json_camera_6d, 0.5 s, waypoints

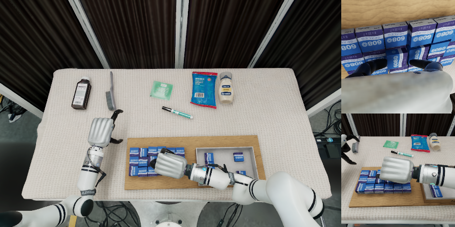R -32 184 819, -26 3 97, -96 -9 -26, 38, tips -3 95 121, -14 130 140, -19 78 87, -34 80 74, -52 78 70. L -198 51 831, 56 -9 82, 5 -99 -14, 105, tips 9 67 142, 20 161 140, 24 79 86, 38 78 74, 53 77 64. Camera 873, 0 -40 -92
{"right": {"position": [-0.032, 0.184, 0.819], "rotation": [-0.077, 0.996, -0.053, -0.963, -0.088, -0.255], "gripper": 0.038, "thumb": [-0.003, 0.095, 0.121], "index": [-0.014, 0.130, 0.140], "middle": [-0.019, 0.078, 0.087], "ring": [-0.034, 0.080, 0.074], "little": [-0.052, 0.078, 0.070]}, "left": {"position": [-0.198, 0.051, 0.831], "rotation": [-0.825, -0.122, 0.552, 0.052, -0.989, -0.141], "gripper": 0.105, "thumb": [0.009, 0.067, 0.142], "index": [0.020, 0.161, 0.140], "middle": [0.024, 0.079, 0.086], "ring": [0.038, 0.078, 0.074], "little": [0.053, 0.077, 0.064]}}

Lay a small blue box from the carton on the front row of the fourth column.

{"right": {"position": [0.007, 0.181, 0.790], "rotation": [-0.067, 0.996, -0.060, -0.968, -0.079, -0.239], "gripper": 0.053, "thumb": [-0.004, 0.094, 0.123], "index": [-0.014, 0.132, 0.140], "middle": [-0.019, 0.078, 0.087], "ring": [-0.034, 0.080, 0.074], "little": [-0.052, 0.078, 0.070]}, "left": {"position": [-0.198, 0.051, 0.831], "rotation": [-0.825, -0.122, 0.552, 0.052, -0.989, -0.141], "gripper": 0.105, "thumb": [0.009, 0.067, 0.142], "index": [0.020, 0.161, 0.140], "middle": [0.024, 0.079, 0.086], "ring": [0.038, 0.078, 0.074], "little": [0.053, 0.077, 0.064]}}
